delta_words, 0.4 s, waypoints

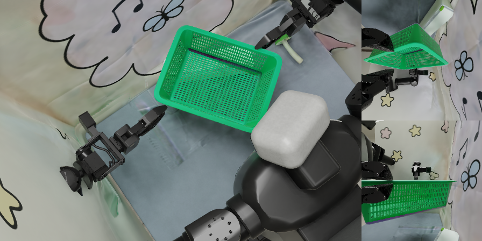R 246 1103 431, -81 2 -58, 2 100 0, 6. L -49 1061 218, 72 27 64, 20 -96 18, 39. Camera 1434, 0 98 18, 100 0 0

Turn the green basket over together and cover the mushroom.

R up 6 tipleft 1 close 6 L left 1 up 1 away 1 cw 1 tipright 1 open 1
